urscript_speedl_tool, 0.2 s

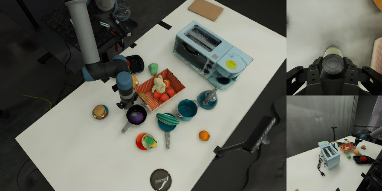R -85 1000 444, 0 100 0, 82 0 57, 39. Camera 1066, 0 89 45, 100 0 0

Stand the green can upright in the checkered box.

speedl(in_tool([0.001, 0.000, -0.004, 0.00, 0.00, 0.00]), a=5)
rq_move(255)
